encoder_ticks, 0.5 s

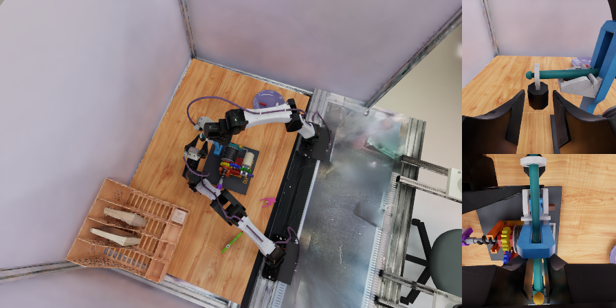R joints 31 123 129 -77 11 28, 397 -87 184, 38 0 -92, 2 -100 1, 14. L joints -24 158 112 81 61 -32, 497 -84 140, 2 -96 28, -100 -2 1, 37. Camera 214 303 1349, 10 -28 -95, -94 -34 0
2402,3445,3521,1177,2177,2365,14,1778,3841,3327,2968,2742,1683,37

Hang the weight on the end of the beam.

2402,3445,3521,1177,2176,2365,0,1804,3812,3275,3009,2758,1657,37
